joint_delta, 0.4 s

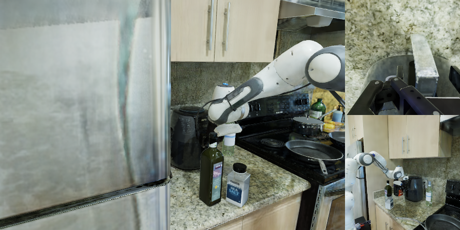R joints 8 15 0 -114 -1 144 3, 658 87 151, 23 2 -97, -7 100 0, 68. Camera -171 641 575, 89 -37 -24, -39 -92 0

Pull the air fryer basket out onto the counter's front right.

R498506501500505510497460
